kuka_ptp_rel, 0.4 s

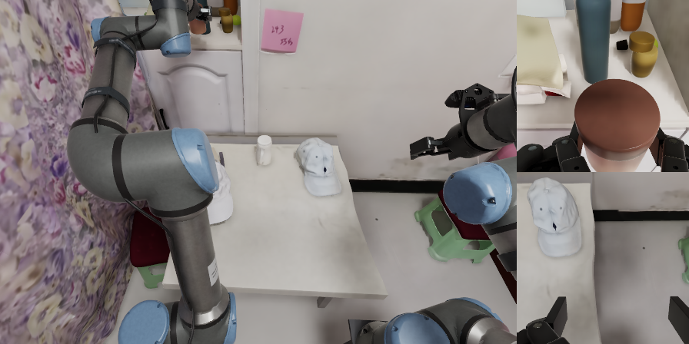R joints -72 -55 -112 -77 82 14, 374 -366 419, 47 -1 -88, 1 -100 2, 87. L joints -78 -115 -56 -45 81 6, 854 294 545, 82 0 -58, 0 -100 0, 56. Camera -95 45 896, 64 3 -77, 5 -100 0

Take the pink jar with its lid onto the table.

L: PTP_REL {A1 -1.85, A2 9.00, A3 -5.12, A4 -3.72, A5 1.51, A6 -1.08}
L: GRIP(16.3)
